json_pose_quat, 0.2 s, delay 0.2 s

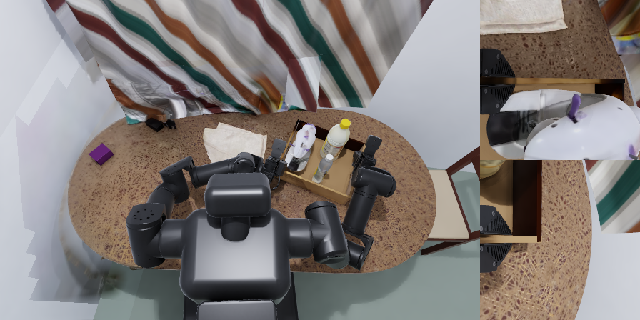R 452 -570 58, 65 -30 -70, -42 -91 0, 10. L 416 -196 71, 53 -26 -81, -44 -90 0, 9. Camera -170 -11 1206, 47 0 -88, -2 -100 -1
{"right": {"position": [0.452, -0.570, 0.058], "rotation": [0.084, 0.902, -0.197, 0.376], "gripper": 0.010}, "left": {"position": [0.416, -0.196, 0.071], "rotation": [0.069, 0.926, -0.214, 0.304], "gripper": 0.009}}

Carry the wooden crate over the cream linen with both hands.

{"right": {"position": [0.454, -0.569, 0.096], "rotation": [0.085, 0.899, -0.197, 0.382], "gripper": 0.000}, "left": {"position": [0.417, -0.195, 0.109], "rotation": [0.074, 0.924, -0.214, 0.309], "gripper": 0.000}}
